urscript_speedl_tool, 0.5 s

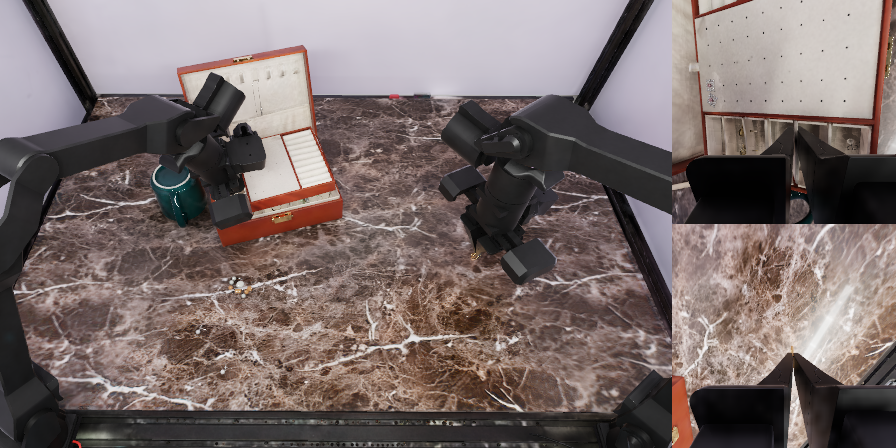R 218 591 370, 0 100 0, 44 0 -90, 0. L -179 635 531, 14 92 35, 30 30 -90, 1. Camera 721, 0 82 58, 100 0 0

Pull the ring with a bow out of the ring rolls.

speedl(in_tool([0.000, 0.000, 0.000, 0.00, 0.00, 0.00]), a=5) # right
rq_move(255) # right
speedl(in_tool([-0.001, 0.007, 0.018, 0.02, 0.00, 0.01]), a=5) # left
rq_move(255) # left
